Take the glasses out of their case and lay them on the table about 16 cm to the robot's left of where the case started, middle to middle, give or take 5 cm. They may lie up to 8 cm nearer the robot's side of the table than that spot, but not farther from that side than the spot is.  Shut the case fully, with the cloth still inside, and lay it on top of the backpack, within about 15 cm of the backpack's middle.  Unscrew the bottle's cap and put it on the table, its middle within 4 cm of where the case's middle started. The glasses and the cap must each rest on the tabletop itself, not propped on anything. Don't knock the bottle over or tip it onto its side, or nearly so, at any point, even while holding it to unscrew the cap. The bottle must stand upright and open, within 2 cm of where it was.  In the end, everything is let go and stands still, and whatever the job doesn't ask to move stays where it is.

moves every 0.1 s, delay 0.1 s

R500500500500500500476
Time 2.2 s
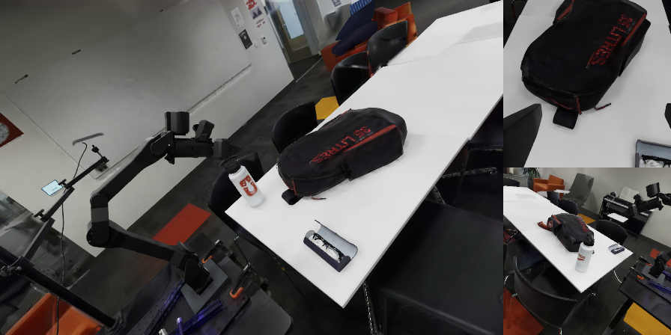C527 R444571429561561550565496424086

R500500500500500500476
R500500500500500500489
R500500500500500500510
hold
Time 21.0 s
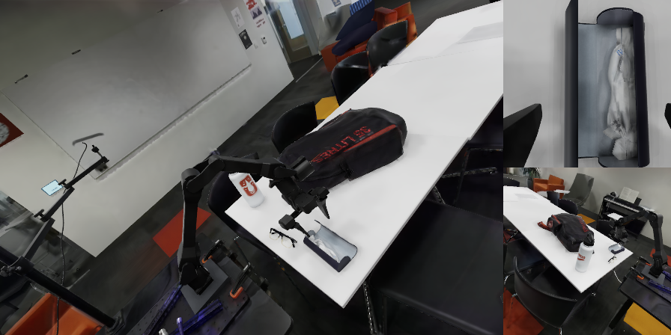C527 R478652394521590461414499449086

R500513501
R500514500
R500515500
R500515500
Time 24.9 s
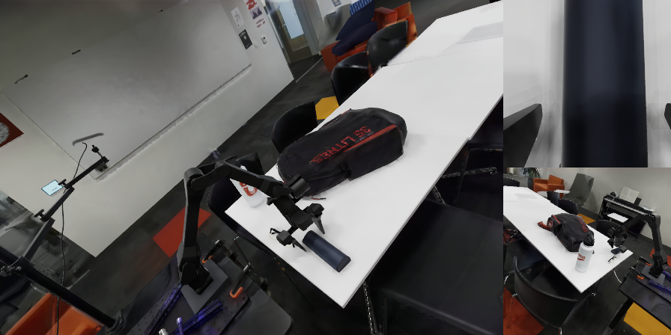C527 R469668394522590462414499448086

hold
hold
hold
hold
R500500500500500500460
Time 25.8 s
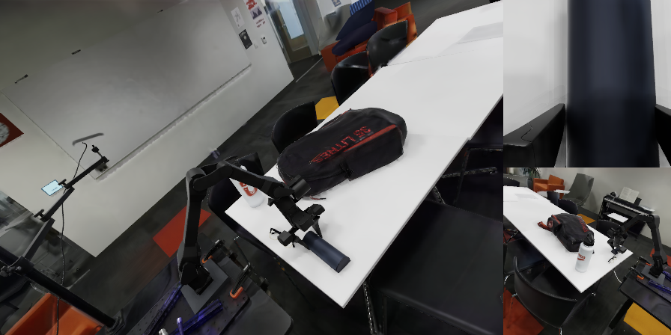C527 R469668394522590461414499449054

R500500500500500500486
R500500500500500500486
hold
R503498504501498500490
R510492512502493500490
R520483525503485500490
R527474537504478499490
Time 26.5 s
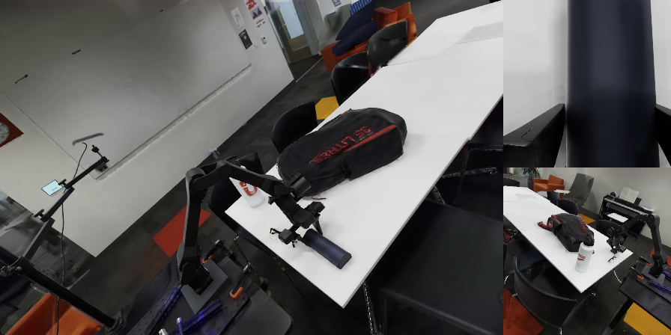C527 R471666397524590464417500444054

R532466547504473498490
R533458553504469496490
R531451555503466495490
R526447556503465494490
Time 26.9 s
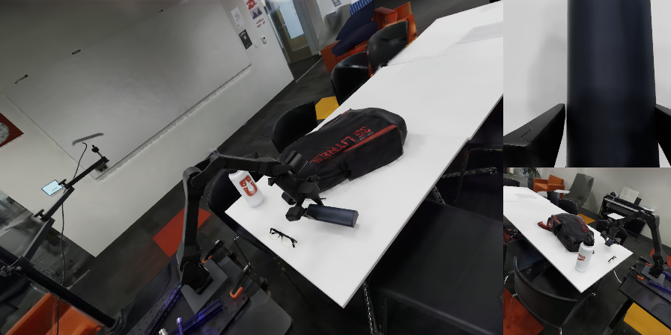C527 R482655413535591479440505420054

R521445554502466492490
R514448548501470492490
R510454540500475492490
R506463530500480493490
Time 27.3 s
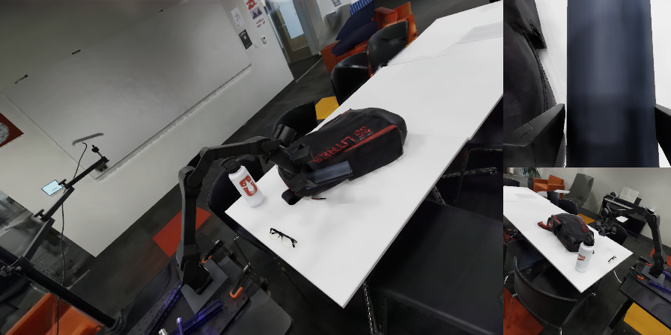C527 R491633437548588504487512402054

R503478518500488496490
R501491507500495498490
R501498501
hold
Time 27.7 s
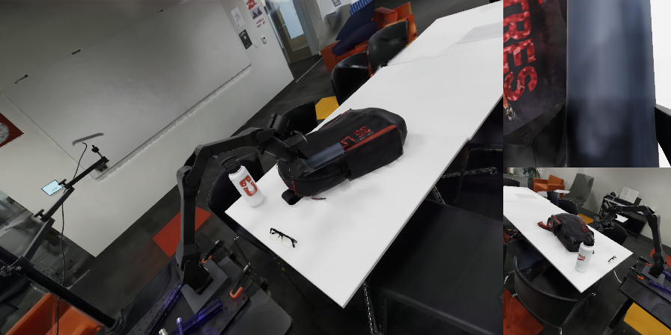C527 R492625443551585512502512401054

hold
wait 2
R501500505499497500490
R503501516498490499490
R506502532496481498490
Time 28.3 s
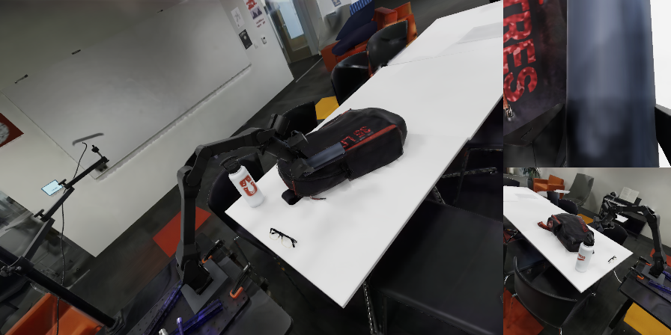C527 R493626444551585513505512401054

R506505545495473496490
R504506552494468495490
R502507552494468494490
R499507548495470493490
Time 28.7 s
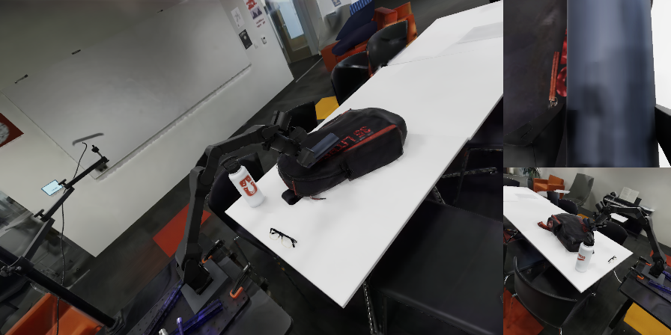C527 R495628459548584524536506407054

R498505539497475494490
R498505523498485496490
R500500509499494498490
hold
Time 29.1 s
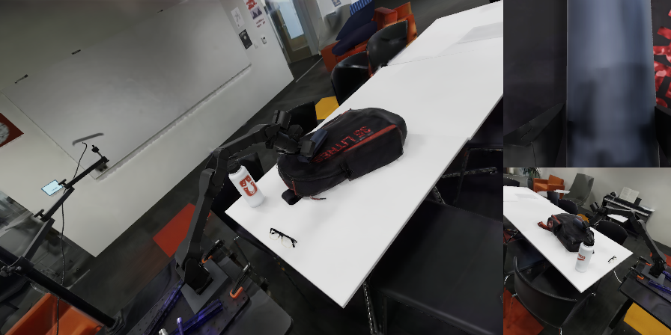C527 R494631475543582537567498426054

hold
hold
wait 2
R500503500
R500504500
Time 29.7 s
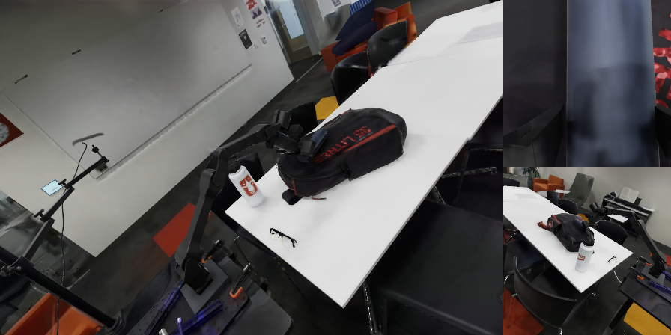C527 R494631475543582537567498426054

R500506500
R500505500499500501490
R500505500
R499505500499500501490
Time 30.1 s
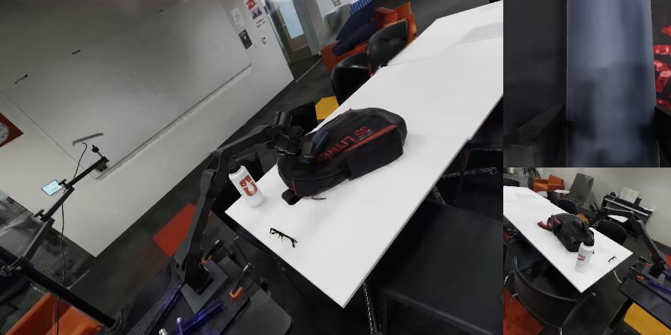C527 R494633475543583536567498426054

R499505500
R501504500
R500505500499500502490
R499505500
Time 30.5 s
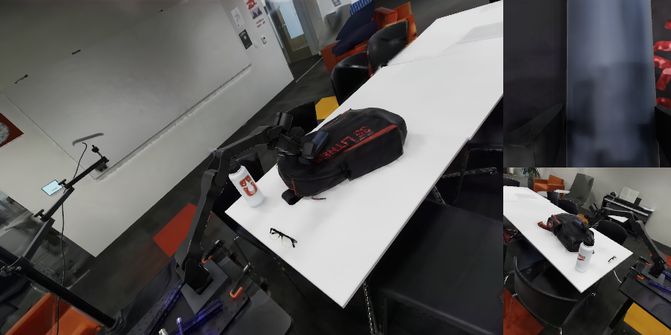C527 R494634475542583536567498426054

R500504500499500501534
R500503500499500501534
R500502500500500501527
R500501500500500501506
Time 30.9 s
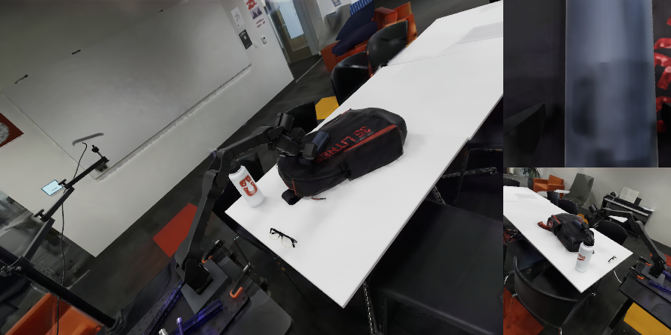C527 R494635475542584535567498426085

hold
hold
hold
hold
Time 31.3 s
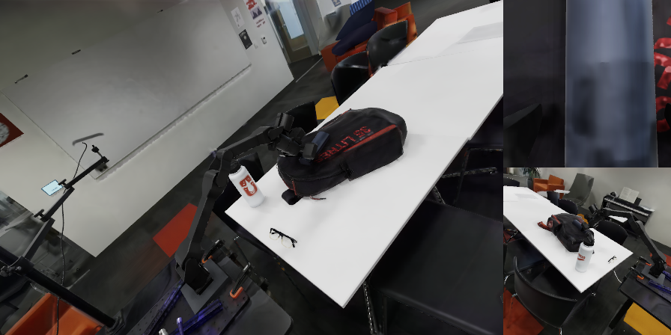C527 R494635474542584535567498426086

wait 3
R499493499501500499500
R497474498503500497500
R493452494505500494500
R489434491507500492500
R484427486508500490500
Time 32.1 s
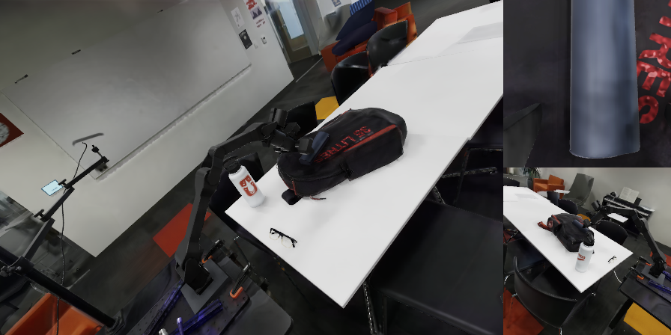C527 R492623473546580539567498426086

R479428483508500490500
R477438481507500491500
R480452483506500493500
R487470488504500495500
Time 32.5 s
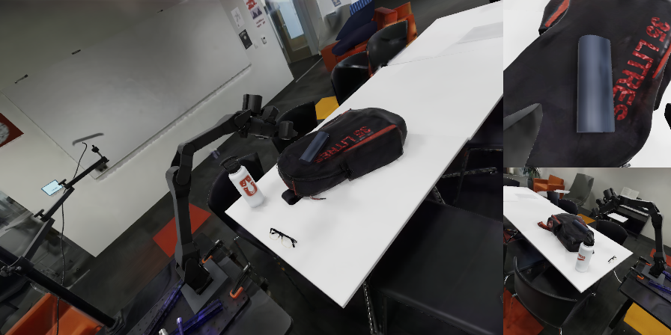C527 R485596467555569547566498425086

R494489495
R499498499
hold
hold
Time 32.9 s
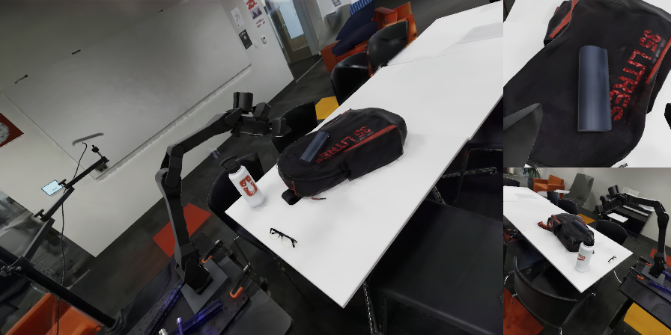C527 R483591465557566549566498425086

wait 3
R495499503
R481499511500499500500
R462501519500497500500
R444501526500495499500
R430502526501494499500
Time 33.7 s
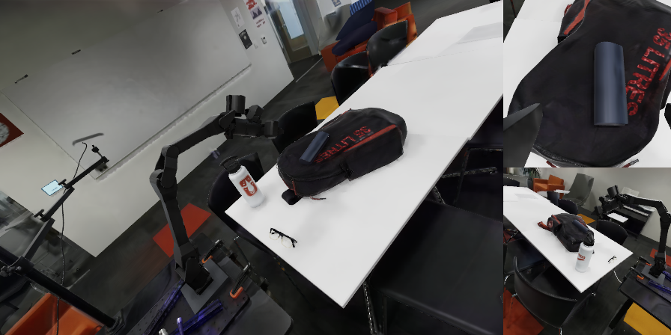C527 R473590470556566550569497427086

R418504524501492499500
R411506517502492498500
R408508509502492498500
R409511500503492498500
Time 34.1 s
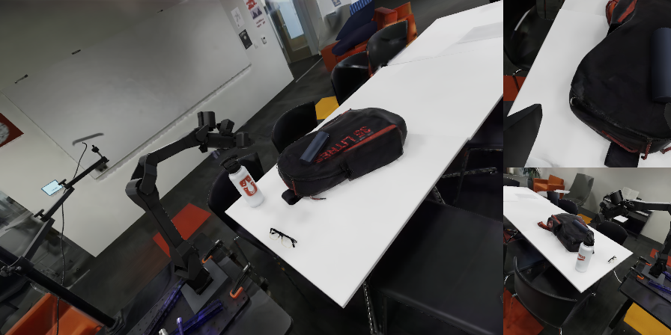C527 R439591478552563558576496436086

R416513492503492499500
R425514486503492499500
R437514482503493499500
R450512482503494499500
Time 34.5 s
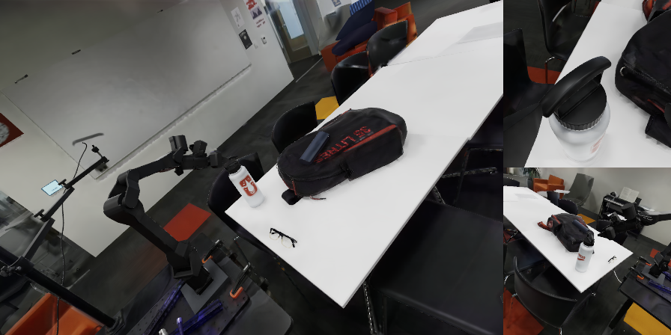C527 R407596474546559566583497445086

R465510484503496499500
R480507490502498499500
R493503495
hold
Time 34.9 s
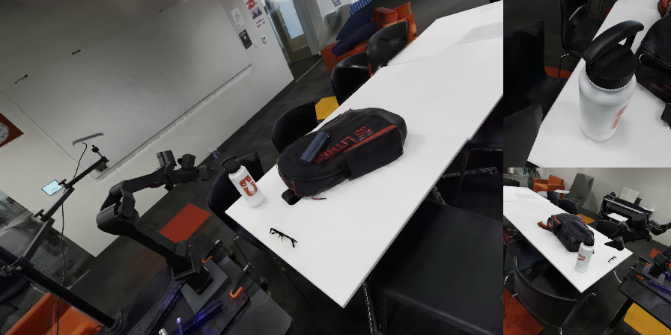C527 R394599469544556570586497449086

hold
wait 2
R501501501499500501500
R503501505498502503500
R506501511496504505500
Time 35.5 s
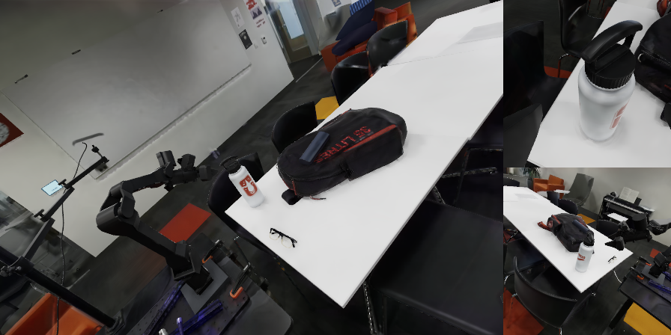C527 R395599469544557570586497448086

R509502517495506506500
R512505520493508508500
R514508522492510509500
R516510522491512510500
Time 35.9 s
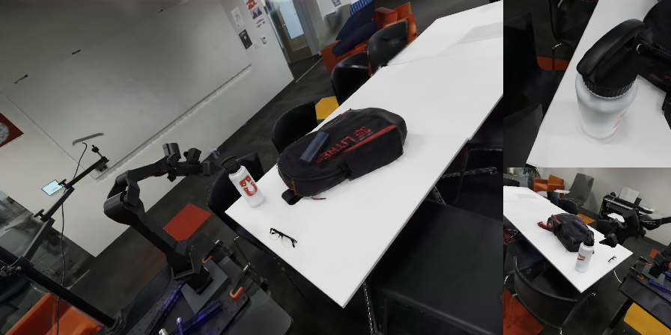C527 R398600476545566560580500440086

R517513522491513510500
R518515520491514510500
R518518517491513510500
R518517514492513509500
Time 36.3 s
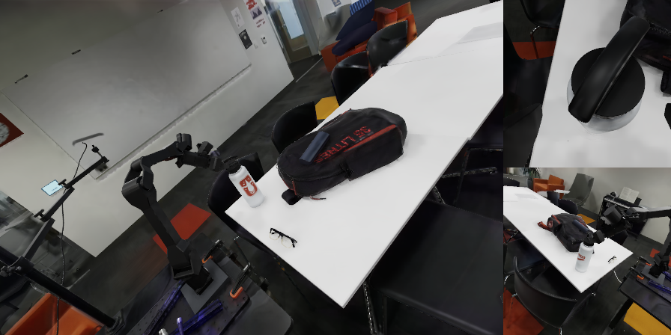C527 R405606484545579542567501426086

R516517511493512507500
R514515507494510506500
R509513505495508505500
R506507503497505503500
